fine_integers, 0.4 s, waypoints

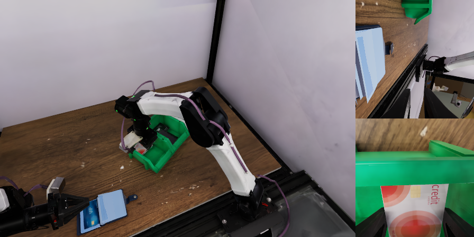R 384 -58 56, 9 4 -100, 85 52 10, 53. L 202 173 103, 3 -96 -27, 3 -27 96, 12. Camera -117 0 707, 64 -27 -72, -39 -92 0
38379,-5789,5609,15036,26921,1212,5336,20189,17319,10325,18414,526,75,1224

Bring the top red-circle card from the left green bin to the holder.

38720,-5500,3009,15044,26958,1343,5070,20093,17378,10334,18442,545,63,1203
